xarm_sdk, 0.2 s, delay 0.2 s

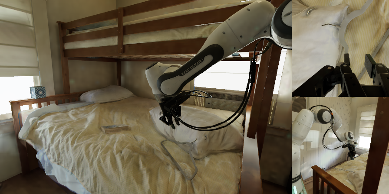R 601 -52 292, -16 -41 -90, 19 88 -44, 30. Camera 185 584 594, 70 -69 -20, -70 -72 3
arm.set_servo_cartesian([600.7, -52.4, 291.6, -153.9, -3.8, 166.2])
arm.set_gripper_position(292)

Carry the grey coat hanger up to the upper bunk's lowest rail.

arm.set_servo_cartesian([627.9, -86.0, 238.5, -154.0, -3.6, 166.2])
